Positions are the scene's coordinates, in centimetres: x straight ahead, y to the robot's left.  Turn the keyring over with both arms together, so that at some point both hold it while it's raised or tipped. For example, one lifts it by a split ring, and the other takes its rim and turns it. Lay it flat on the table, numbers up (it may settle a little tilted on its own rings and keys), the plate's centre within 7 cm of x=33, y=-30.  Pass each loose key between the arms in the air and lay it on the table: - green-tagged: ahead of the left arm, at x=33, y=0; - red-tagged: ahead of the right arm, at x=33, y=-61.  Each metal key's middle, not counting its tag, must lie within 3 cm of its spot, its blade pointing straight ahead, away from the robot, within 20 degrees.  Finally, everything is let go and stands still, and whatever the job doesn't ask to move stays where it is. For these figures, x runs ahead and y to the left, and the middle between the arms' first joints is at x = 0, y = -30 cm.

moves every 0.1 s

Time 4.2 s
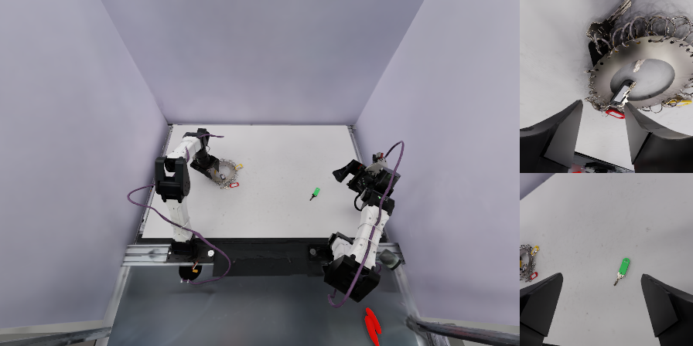C559 R586685359485548586585551486095 L438728386499600502554499584053

L501532495497502499500
L501530495497502499500
L501529494496502499500
L501529492495502499500
L501526492495502499500
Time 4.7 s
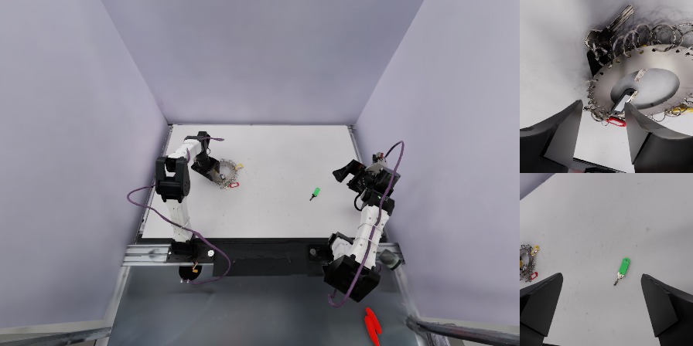C559 R586685359485548586585551486095 L438732386499600503554498584053

L501524492494502499500
L501523492494502499500
L501522492494502499500
L501521492494502499500
L501520492495502499500
